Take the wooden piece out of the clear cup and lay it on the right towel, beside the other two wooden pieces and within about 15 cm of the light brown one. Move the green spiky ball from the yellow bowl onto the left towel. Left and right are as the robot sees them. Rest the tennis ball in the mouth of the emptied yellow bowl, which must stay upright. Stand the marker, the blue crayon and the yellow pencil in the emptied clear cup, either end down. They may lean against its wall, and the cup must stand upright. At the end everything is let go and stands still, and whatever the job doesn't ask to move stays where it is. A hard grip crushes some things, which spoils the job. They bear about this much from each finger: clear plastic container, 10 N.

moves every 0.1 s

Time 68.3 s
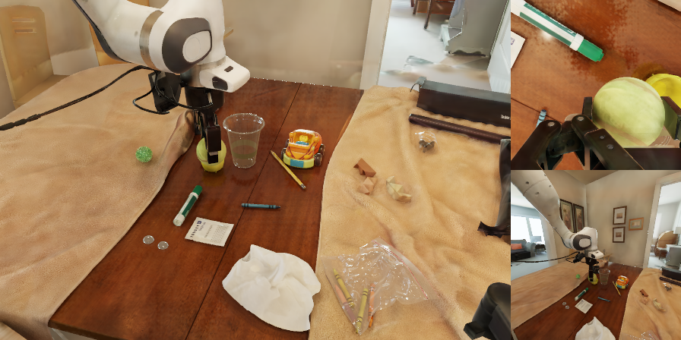C535 R476629446500600503472497596064e430495359

R492498527497498500490
R496501522496499500490
R498502518495500500490
R498502515495500500490
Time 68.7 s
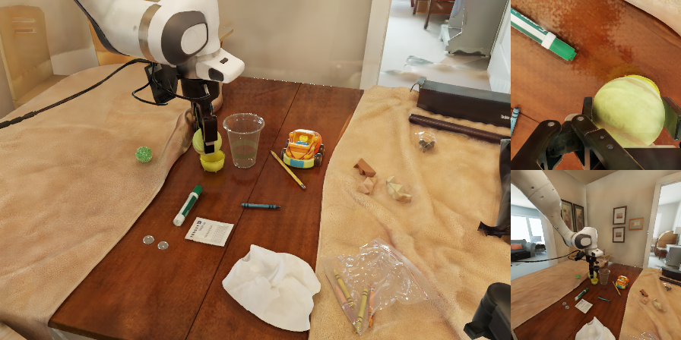C535 R474628453500600504468496595064e429497362

R498502512495500500490
R498501510495501499490
R498501508495501499490
R499501505495501499490
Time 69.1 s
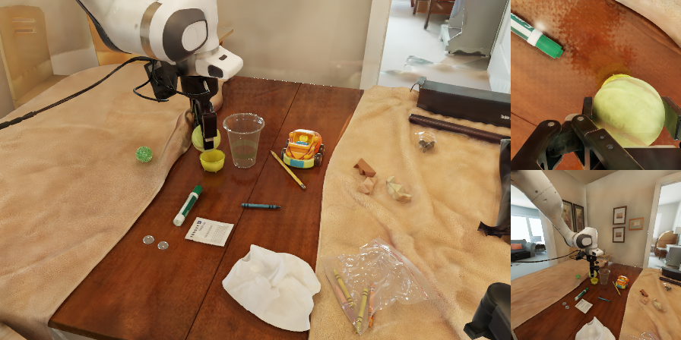C535 R473629457500600504466496594064e430499364

R499501504495502500490
R499500505496502500490
R500500503496502500490
R500500501496502500490
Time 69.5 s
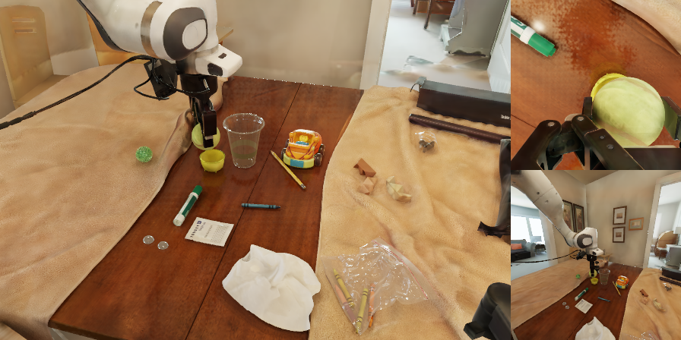C535 R473629459500600504466496594064e430500365

R500500499495502500490
R500500497495502500490
R500500497495502500490
R500500497496502500490
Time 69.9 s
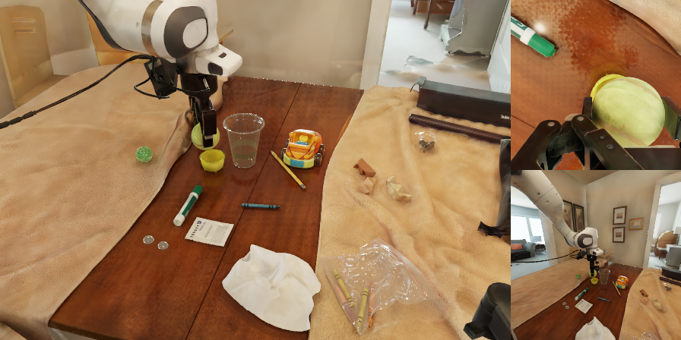C535 R472629459499600502466497594064e430501365

R501500498497502499490
R501501499498502499490
hold
hold
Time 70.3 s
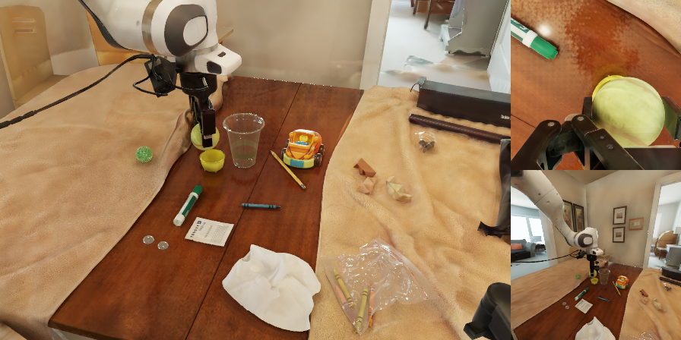C535 R472629459500600500467500594064e429501366

hold
hold
hold
hold
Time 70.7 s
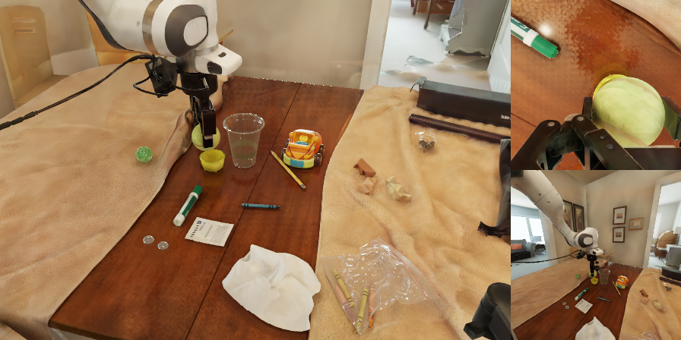C535 R473629459500600500468500595064e429501366

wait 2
R503506501
R506512503
R506513503
R507516505
R508516506
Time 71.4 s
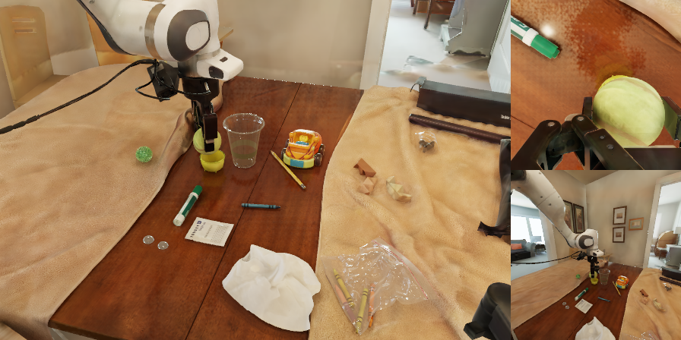C535 R473632458500600499468501595064e430503368

R508515506
R507514506
R506513505
R505511505
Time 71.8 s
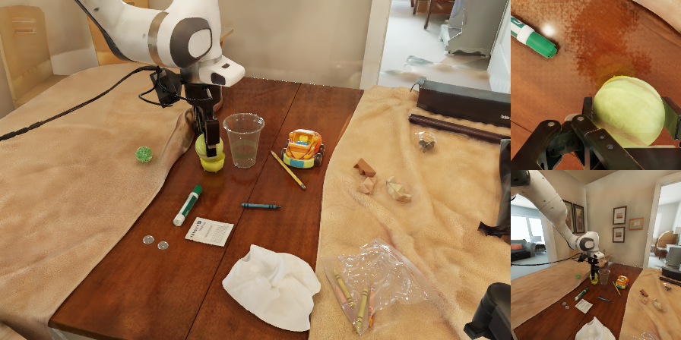C535 R474635458500600498468502595064e430505370

R504510504
R504510504
R503509504
R503507504
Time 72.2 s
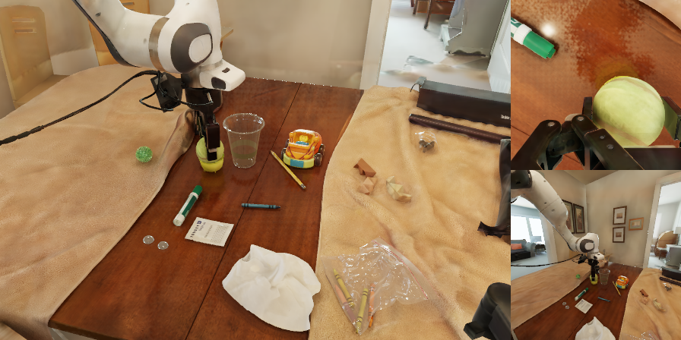C535 R474638458501600498468502595064e431506371

R503505504
R503504504502500501524
R503503504502500501524
R502503503502499501524
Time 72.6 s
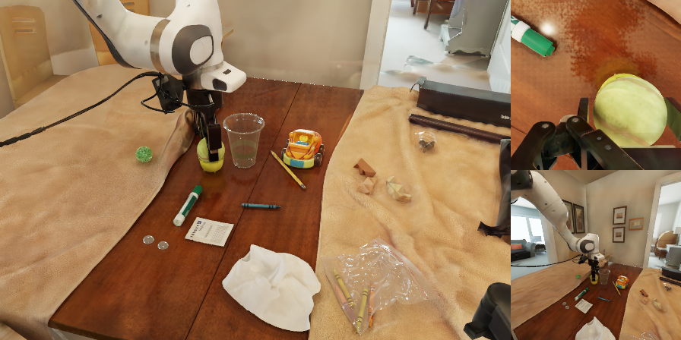C535 R475639459501600498468502595076e431507371

R500502503502499501517
R499502502501499501507
R498501501
R498500501
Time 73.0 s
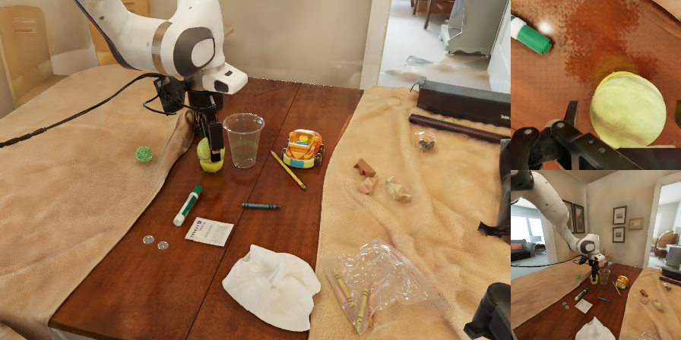C535 R475639459501600500468501595088e432507371

hold
hold
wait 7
R500489498
R500478498
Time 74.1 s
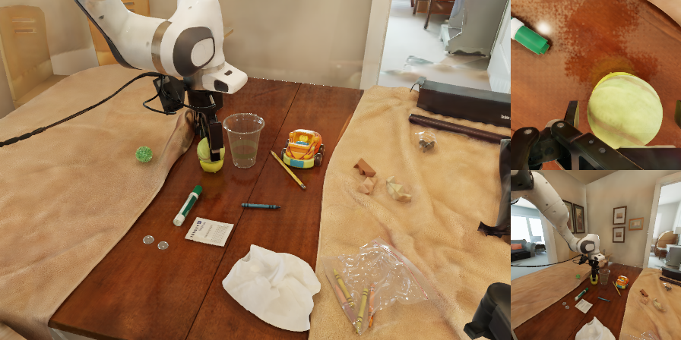C535 R475639460500600500467500595088e432507371

R500465494500501501500
R500453488499501503500
R502451475498504508500
R503454464498506512500
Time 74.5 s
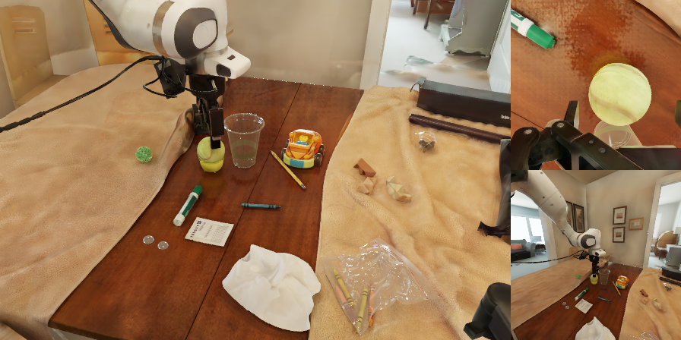C535 R476629459497600500469499595088e432503367

R509465454497508517500
R512476449497509520500
R517489450497509521460
R521498454497509522460
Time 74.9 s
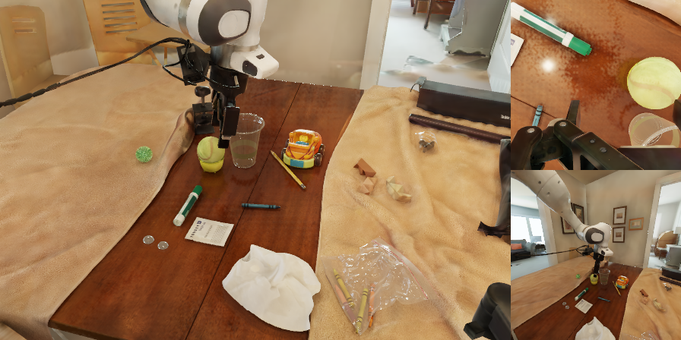C535 R482622446478597499479496598080e438500361

R524504460497509521460
R527508468497509521460
R531514475497509521468
R533518479496509520478
